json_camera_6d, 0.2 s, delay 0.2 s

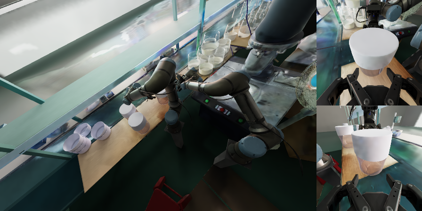R 179 -185 1173, -67 61 43, -28 -73 62, 88. L -44 -122 1149, 85 7 52, 33 71 -62, 87. Camera 966, -25 -57 -79
{"right": {"position": [0.179, -0.185, 1.173], "rotation": [-0.692, -0.292, -0.660, -0.280, -0.734, 0.619], "gripper": 0.088}, "left": {"position": [-0.044, -0.122, 1.149], "rotation": [0.414, -0.699, -0.583, 0.328, 0.712, -0.620], "gripper": 0.087}}

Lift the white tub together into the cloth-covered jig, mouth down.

{"right": {"position": [0.138, -0.160, 1.204], "rotation": [-0.672, -0.283, -0.684, -0.336, -0.707, 0.623], "gripper": 0.088}, "left": {"position": [-0.020, -0.085, 1.203], "rotation": [0.230, -0.699, -0.677, 0.331, 0.710, -0.621], "gripper": 0.087}}
